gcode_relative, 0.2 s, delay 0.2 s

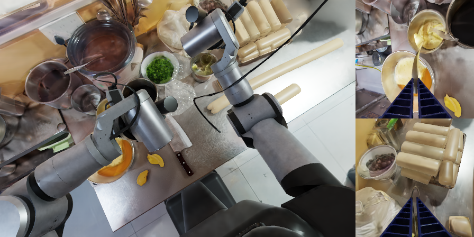R 558 -448 198, 33 -68 -65, -94 -29 -18, 10. L 428 91 197, 38 40 -83, -7 -89 -46, 9. Camera 230 -40 772, 20 -12 -97, -51 -86 0

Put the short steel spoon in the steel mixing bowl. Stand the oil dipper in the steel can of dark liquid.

T1 G91 G1 X4.2 Y43.8 Z9.0 A1.4 B0.3 C8.7 S0.0
T2 G91 G1 X-17.7 Y36.3 Z-3.9 A-6.0 B-0.4 C-12.4 S0.0
